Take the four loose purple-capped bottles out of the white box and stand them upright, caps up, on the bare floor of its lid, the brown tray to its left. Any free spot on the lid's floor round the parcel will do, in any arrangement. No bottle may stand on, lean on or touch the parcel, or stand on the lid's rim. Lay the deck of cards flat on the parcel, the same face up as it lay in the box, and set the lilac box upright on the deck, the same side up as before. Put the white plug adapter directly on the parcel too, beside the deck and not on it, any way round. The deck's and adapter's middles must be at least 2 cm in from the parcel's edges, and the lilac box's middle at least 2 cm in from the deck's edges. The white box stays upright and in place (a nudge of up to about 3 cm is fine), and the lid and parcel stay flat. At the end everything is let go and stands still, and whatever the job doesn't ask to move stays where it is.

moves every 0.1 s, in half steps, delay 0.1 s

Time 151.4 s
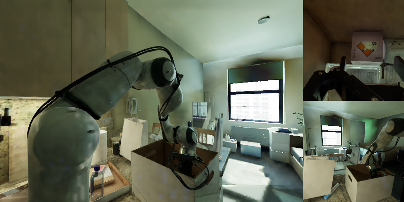C499 R532612392466578448424510564078e498471368

R497494497
R497494497
R497494497
R498494499
R498494499
R498496499
R498496499
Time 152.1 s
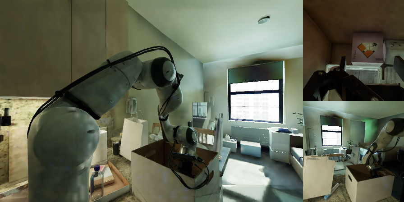C499 R532611392466578447424510564078e498471368

hold
hold
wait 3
R498516495504498495500
R498532490506496492500
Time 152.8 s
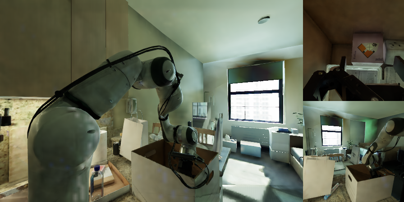C499 R532611391466578447424511564078e498470367

R498554486507496490500
R497570483505496489500
R497564483504498491500
R499556488503500495500
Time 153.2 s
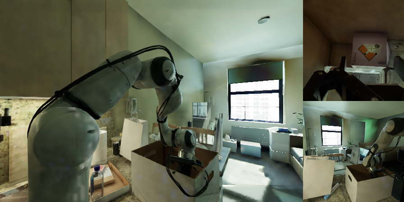C499 R531616389469580448423511563078e498470367

R504540495
R508530502
R510522507
R510520507
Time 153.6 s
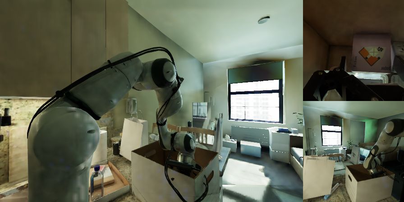C499 R530620387469580448423511563078e498472368

R510520507
R510520507
R508518506
R507514503
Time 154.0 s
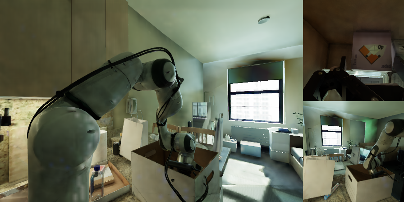C499 R530621388470581449424512563078e498472368

R504512502499498497460
R502510501498498499460
R500508500498500499460
R497510497498500499460
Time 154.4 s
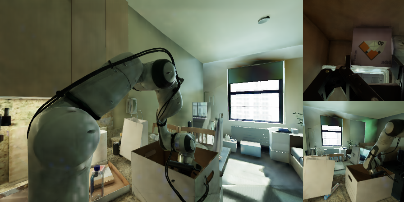C499 R531621388471581450423512563061e498472368

R497510497497500501460
R497510497497500501460
R497510497499500502460
R497510497
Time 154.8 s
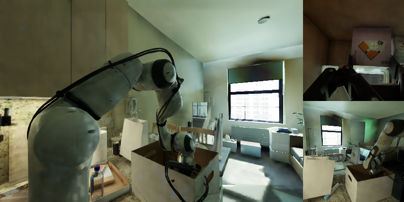C499 R531621388471581449423512563057e498472368

R497510497
R497510497
R497510497
R497494497
R496480498
R495458502
R494438504498500499490
R489406515
R483380523496502498490
R473358536495504497490
R460348548495506496490
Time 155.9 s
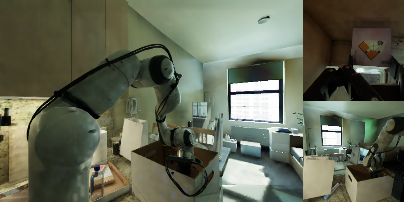C499 R532613391473581449424514563057e495468367

R447344562495508496490
R439346571495510496490
R434352577497512497490
R434358582497514497490
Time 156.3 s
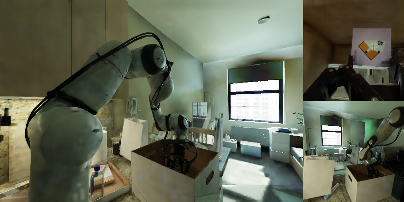C499 R527594400475581447426520565057e488459365

R431364583497516497490
R428368584499516497490
R424370584500518500490
R418372583502520501490
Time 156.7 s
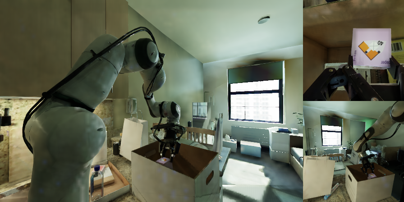C499 R518576413476582448432524569057e481454364

R412378581503524503490
R405382577505526504490
R406400565506524505490
R409414555506522507490
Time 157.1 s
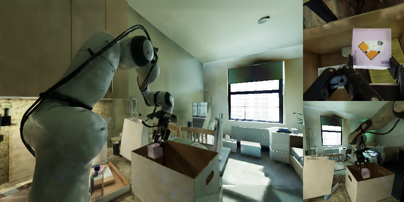C499 R506561426472583452440524577057e476451364

R416426543506520507490
R414438538504522506490
R409444535504522506490
R407450534504522506490
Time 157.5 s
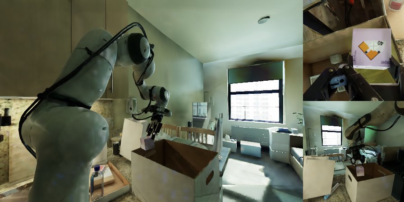C499 R497554434467584458448521583057e473449363

R404460533504522506490
R400468531506522507490
R403476528506522505490
R402490526507524503490
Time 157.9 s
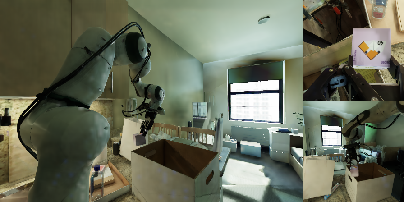C499 R483551441461584463458520589057e470448363

R401498525507524503490
R404502522507524503490
R405508520505522503490
R407514521505524503490
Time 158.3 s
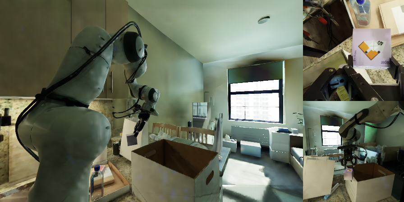C499 R471553446458585469467518593057e467447362

R409514520505522503490
R410518518505522504490
R412522519505522504490
R416522519505522504490
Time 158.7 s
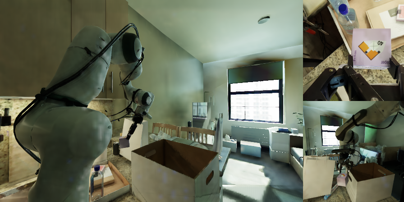C499 R457559451455586475478517596057e464447363

R416526521505522504490
R415530522506522507490
R417532523506522507490
R418536524503522508490
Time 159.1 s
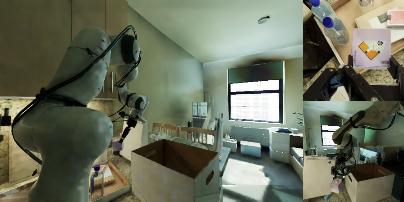C499 R446566454452586482489515598057e462447364

R418540526503522508490
R419538527503522508490
R419540527503522508490
R419540529502522510490
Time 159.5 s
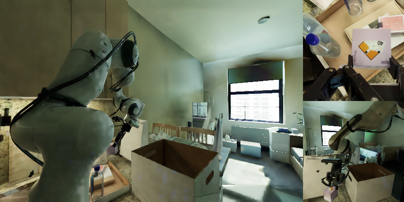C499 R434574458449585488499513599057e460449368

R421538528502520510490
R426544527502520510490
R429546525502520510490
R436546524502518510490
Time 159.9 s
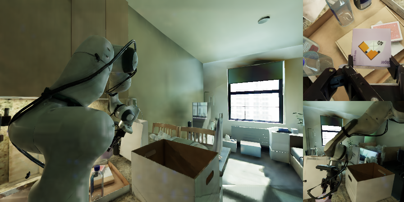C499 R424582461446584493508513599057e459453372

R452530518500514509490
R465528515501510507490
R475522515501508507490
R479520517502506505490
